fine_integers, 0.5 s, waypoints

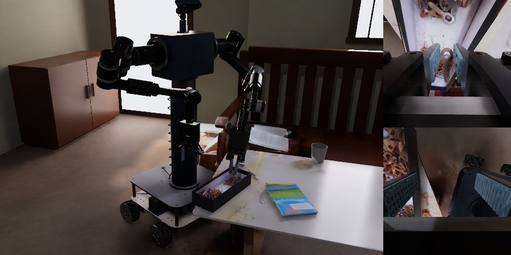R 349 -232 158, 0 0 -100, -98 -21 0, 77. L 487 -64 102, 16 -42 -89, 94 35 0, 18. Base. Camera 1466 -1266 894, -69 64 -34, 68 73 0
34868,-23183,15817,24459,-19667,43,7685,48668,-6371,10188,15603,22413,-3728,1848,0,0,0

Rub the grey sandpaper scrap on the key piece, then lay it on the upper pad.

34868,-23187,15800,24465,-19664,40,7846,48729,-6790,4783,15658,22366,-3676,1596,-3,7,-1
